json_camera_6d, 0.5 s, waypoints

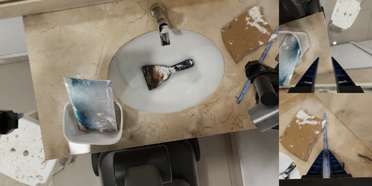R 401 -89 811, 25 -47 85, 88 47 -1, 12. L -346 58 662, 10 -3 100, -99 -5 9, 40. Camera 831, -2 3 -100
{"right": {"position": [0.401, -0.089, 0.811], "rotation": [0.395, -0.749, -0.532, 0.883, 0.470, -0.005], "gripper": 0.012}, "left": {"position": [-0.346, 0.058, 0.662], "rotation": [-0.046, 0.998, 0.031, -0.994, -0.049, 0.094], "gripper": 0.040}}

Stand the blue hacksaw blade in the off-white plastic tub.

{"right": {"position": [0.403, -0.075, 0.801], "rotation": [0.471, -0.709, -0.525, 0.834, 0.551, 0.005], "gripper": 0.000}, "left": {"position": [-0.346, 0.057, 0.661], "rotation": [-0.046, 0.999, 0.027, -0.994, -0.049, 0.097], "gripper": 0.041}}
